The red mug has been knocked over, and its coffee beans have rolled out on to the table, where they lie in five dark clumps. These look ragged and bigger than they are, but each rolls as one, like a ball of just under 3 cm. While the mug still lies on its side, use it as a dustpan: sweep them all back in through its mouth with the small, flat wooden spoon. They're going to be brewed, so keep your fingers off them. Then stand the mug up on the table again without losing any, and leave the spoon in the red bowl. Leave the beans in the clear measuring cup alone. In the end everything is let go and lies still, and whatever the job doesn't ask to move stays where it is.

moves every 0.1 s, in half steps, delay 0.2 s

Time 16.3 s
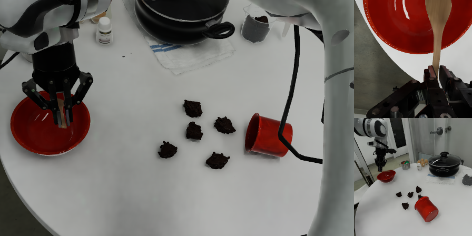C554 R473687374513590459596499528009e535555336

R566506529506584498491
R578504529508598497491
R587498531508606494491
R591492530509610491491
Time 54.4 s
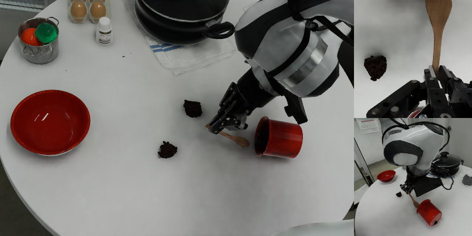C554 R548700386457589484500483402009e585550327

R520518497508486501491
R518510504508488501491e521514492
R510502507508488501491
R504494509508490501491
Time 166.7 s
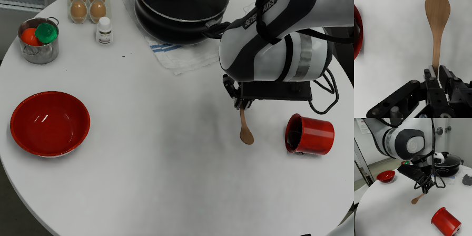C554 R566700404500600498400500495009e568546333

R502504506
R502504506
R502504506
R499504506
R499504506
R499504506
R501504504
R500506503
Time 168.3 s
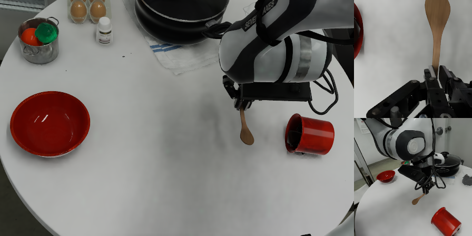C554 R566701405500600499400500495009e568546333

R499476498
R499454498
R472428496501500502491
R445406488503502500491
R395418475504502502491
R357440463506502501491
R332462457510502500491
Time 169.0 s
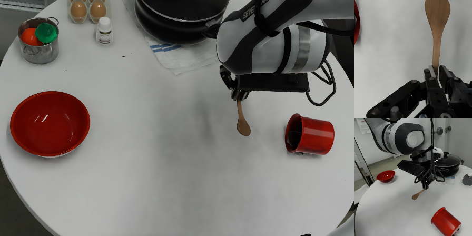C554 R559693408499600502400500495009e564543332

R325476457513502501491
R333482458512502499491
R341482462513502498491
R349480469513502498491
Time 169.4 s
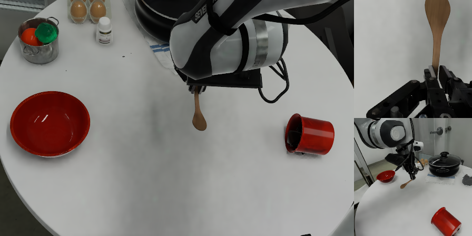C554 R530691404498600507400498494009e550538331

R348478472514502499491
R350478474514502499491
R349480476514502499491
R349484479514504499491
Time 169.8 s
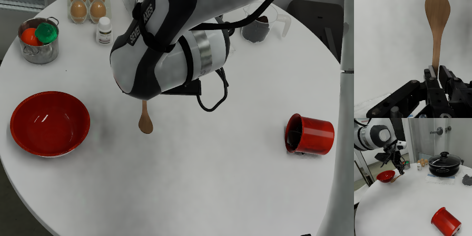C554 R503690401498599514400498494009e532538329

R347486483516504501491
R344492490516504501491
R344502493516506501491
R385548502511506502491
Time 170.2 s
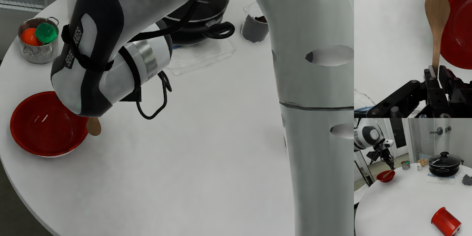C554 R477688396497598520400499493009e514539323

R428590506508506501491
R475604513506506501491e448602506
R502600523504504502491
R509576526
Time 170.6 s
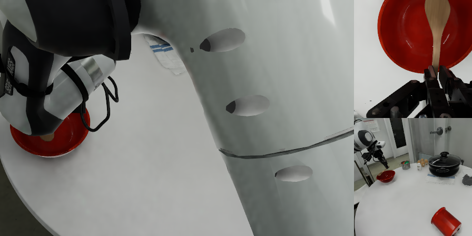C554 R461695393498597524400499493009e502546319

R506552522
R503526520
R503510518
R503502515
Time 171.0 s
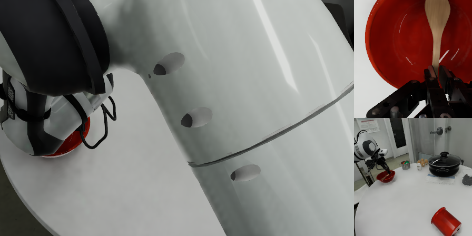C554 R461706394498597525400499494009e499555320

R507498512
R507500510
R509500509
R508500507
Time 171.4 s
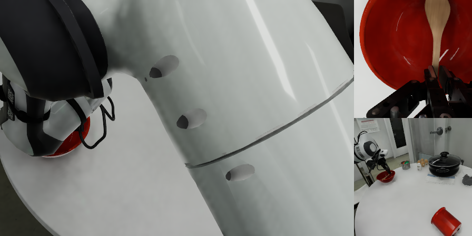C554 R461706395497597526400499495009e499557321

R506502505
R504502502
hold
hold
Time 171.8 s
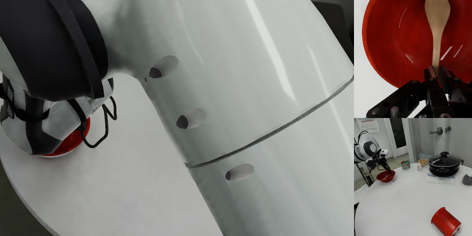C554 R462706396497597526400498495009e499557321

hold
hold
hold
R499498498500500500514
R499498498500500500512
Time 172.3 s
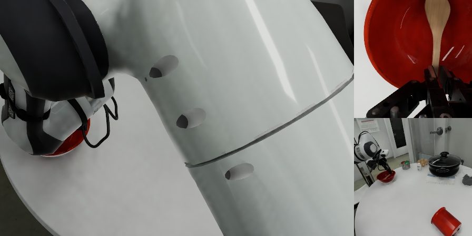C554 R462706396497597526400498495009e499557321

R499498498500500500512
hold
hold
hold
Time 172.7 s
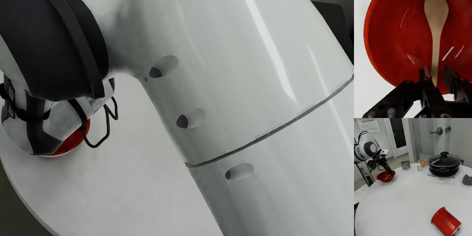C554 R462706396497596526400498494021e499557321

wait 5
R499474498
R499450498
R500404497
R505364494
R545352487493514498507
R587354476488526497507
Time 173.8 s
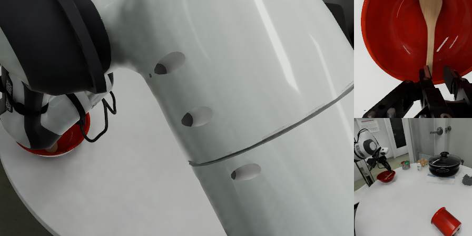C554 R460698399495596528400496494021e501551320

R642396471480546500518
R680438465477558502512
R699470464474568504523
R701488463475572506514
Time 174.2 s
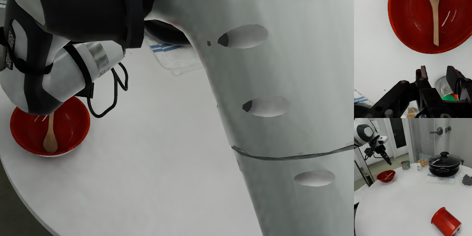C554 R474681400499597524401496511039e508536318

R692492464475572506525
R683490466474574509517
R677486468474574509523
R674482470475574510514
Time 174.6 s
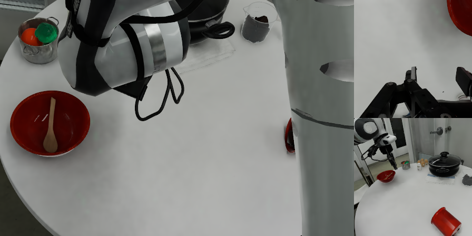C554 R505682398502599514411496545063e522530321

R673482473482572503519
R673482473486570495512e547474493
R672484474496564481505
R669486473505560469500
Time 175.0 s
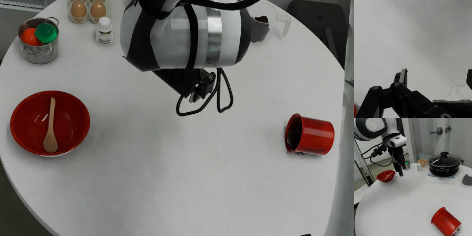C554 R534681397503600505432499573084e533527323

R669488473509556461500
R668492479513554456500
R674498487515552452500
R683504493518550450500
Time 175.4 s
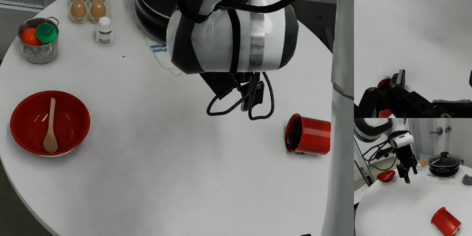C554 R561679394521598504456506590084e530528323

R689508498518550447500
R693508500518550447500
R678522506518546450500
R664536511517542453500
